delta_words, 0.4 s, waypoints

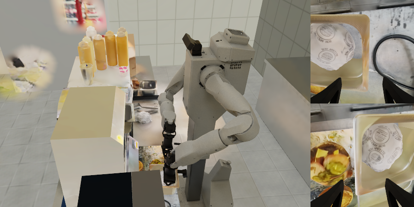R 70 1303 1280, -10 95 -31, 3 -31 -95, 56. L 74 1300 1088, -10 98 14, -2 14 -99, 55. Camera 1467, 0 56 83, 100 0 0

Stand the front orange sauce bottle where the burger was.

R left 34 up 76 away 120 tipaway 1 tipleft 7 open 1 L right 0 open 1
